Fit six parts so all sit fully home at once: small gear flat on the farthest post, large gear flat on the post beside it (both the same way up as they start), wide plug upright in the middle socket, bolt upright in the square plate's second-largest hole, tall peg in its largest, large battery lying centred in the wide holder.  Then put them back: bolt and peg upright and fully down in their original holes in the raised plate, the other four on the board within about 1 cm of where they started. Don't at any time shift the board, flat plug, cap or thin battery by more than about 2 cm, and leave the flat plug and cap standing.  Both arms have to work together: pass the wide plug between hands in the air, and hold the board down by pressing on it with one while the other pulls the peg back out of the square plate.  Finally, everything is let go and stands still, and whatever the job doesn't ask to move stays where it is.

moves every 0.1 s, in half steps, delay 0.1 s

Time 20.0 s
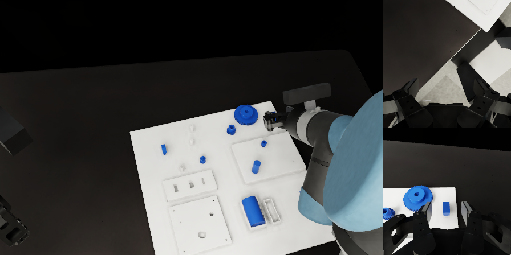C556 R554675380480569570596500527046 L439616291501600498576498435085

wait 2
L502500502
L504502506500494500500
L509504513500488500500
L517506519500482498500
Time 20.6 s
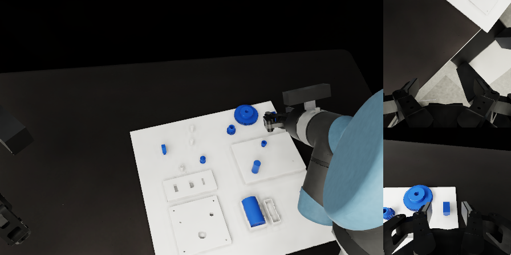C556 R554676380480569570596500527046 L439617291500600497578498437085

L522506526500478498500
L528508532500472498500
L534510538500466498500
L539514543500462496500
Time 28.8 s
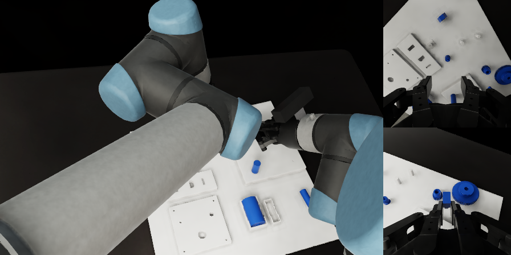C556 R539674368450569552572500569012 L508658352517598493539500592046

R477486480500480500490 L523506520500502502492
R477486482500482500490 L523506520500502502492
R479486485500482500490 L521506517
R483486487500484500490 L519504515
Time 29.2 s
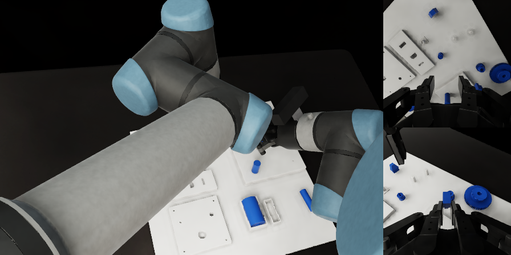C556 R534672364443569545562501578012 L512659355516599493540500592039

R485486489502486500490 L515504513500500500492
R485488489502488500490 L513504513500500500492
R485490491502488500490 L513506513500500500493
R487490491500488500490 L513504511
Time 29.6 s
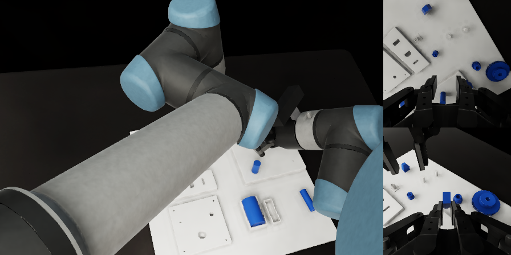C556 R531671362439569540555500583012 L515660358516598493540500592031

R488490493500490500490 L513504509
R488490493500490500490 L511504509
R488490493502492500490 L511504509
R490490493502492500490 L509504509
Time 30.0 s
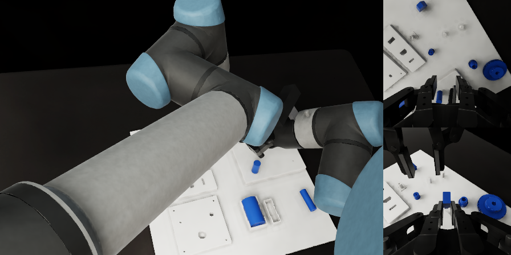C556 R530670361437569536550501587012 L517660359516598494540500592031

R492490493500494500490 L510502507
R492492495500494500490 L508504507
R494494498 L506502504
R494494498502496500490 L504504504
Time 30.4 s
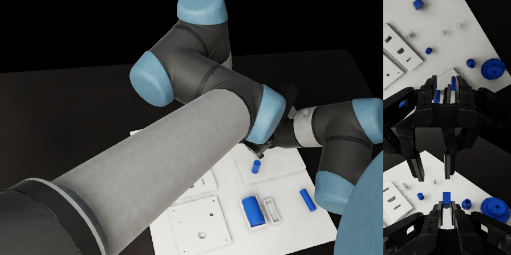C556 R528669360435569533546501589012 L518660360516598494540499592031

R494494496500496500490
R492494495500494500490
R494494496
R494494498500496500490
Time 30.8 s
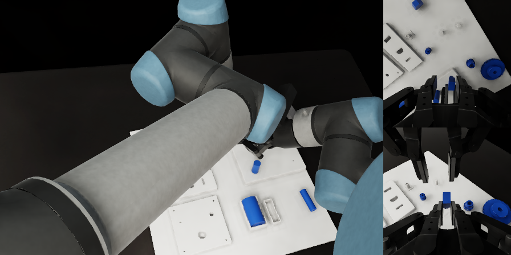C556 R528669359435569532544501590012 L518661360516598493540500592031

R494492496500496500490
R494494496
R494492496502496500490
R494494498502496500490
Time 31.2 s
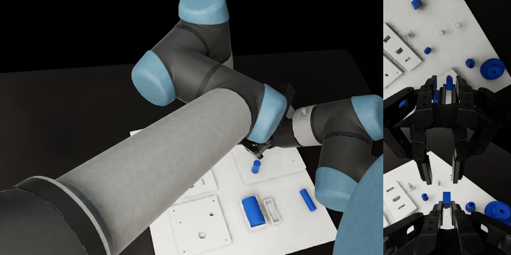C556 R527669359434569530542501591012 L518661360516598493540500592031

R494494496500494500490
R494494496
R494494496
R496494498
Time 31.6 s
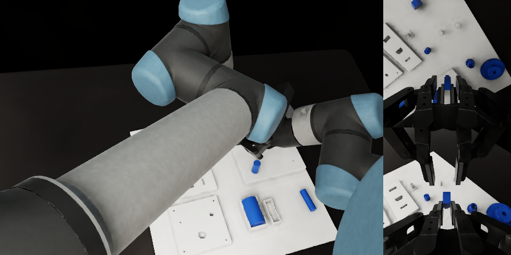C556 R526668358433569528540501592012 L518661360516599493540500592031

R498496498
R498496500
hold
hold
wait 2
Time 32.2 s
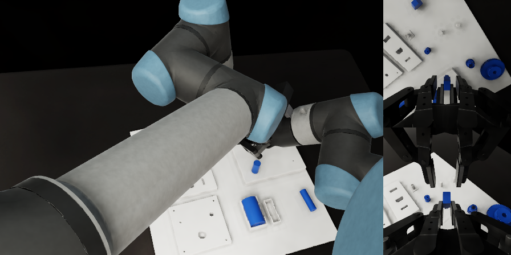C556 R526668358433569529540501592012 L518661360516599493540500592031

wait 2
L500504500
L502508500
L504510500
L504510498
L502510498
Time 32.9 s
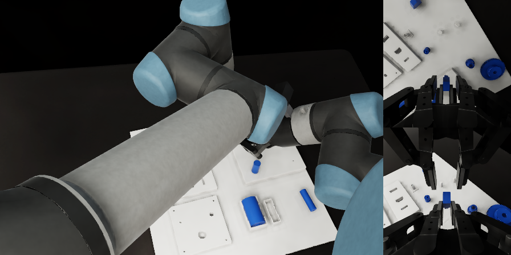C556 R526668358433569529540501592012 L519662361516599493540500592031

L500510500498502500500
L500510500
L500510498
L500508498
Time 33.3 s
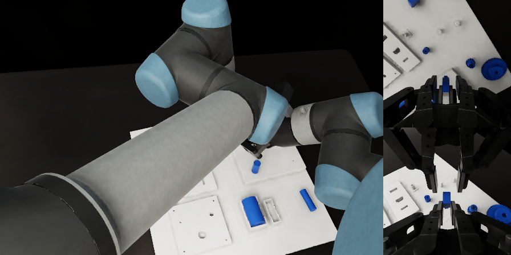C556 R526668358433569529540501592012 L519663361516598493541500591031

L498508498
L498508500
L500508498
L500508498
